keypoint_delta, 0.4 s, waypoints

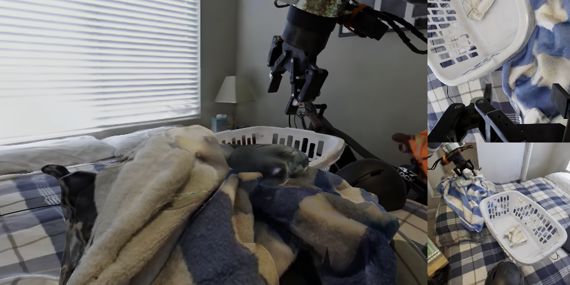R 131 56 542, -15 88 45, 31 48 -82, 70. Camera 484, 0 25 97, 100 -1 0

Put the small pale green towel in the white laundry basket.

R504491339451504468485499495
